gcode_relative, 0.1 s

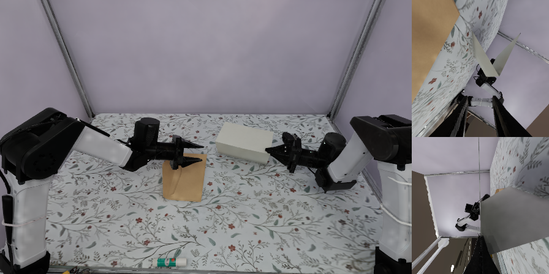R 384 -198 113, 25 97 2, -4 4 -100, 0. L 377 34 108, 22 -94 -27, 52 -13 85, 38. Camera -175 -7 646, 76 2 -65, 2 -100 -2

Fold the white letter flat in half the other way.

T1 G91 G1 X0.3 Y0.0 Z0.4 A0.0 B0.0 C0.0 S0.0
